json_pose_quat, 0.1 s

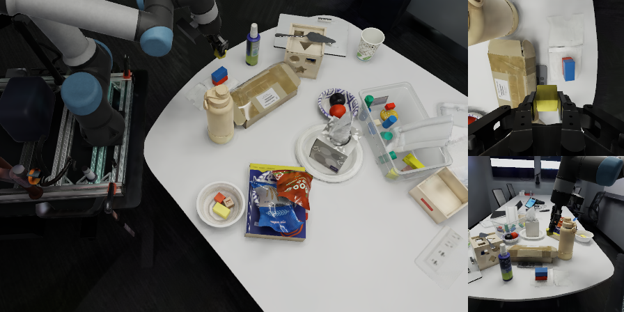R 421 152 257, 20 10 -98, -58 81 -4, 27. Camera 421 -687 1116, 3 46 -89, 100 -6 0
{"arm": {"position": [0.421, 0.152, 0.257], "rotation": [0.110, -0.305, 0.946, 0.016], "gripper": 0.027}}

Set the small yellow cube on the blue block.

{"arm": {"position": [0.411, 0.210, 0.155], "rotation": [0.247, -0.348, 0.903, 0.039], "gripper": 0.000}}
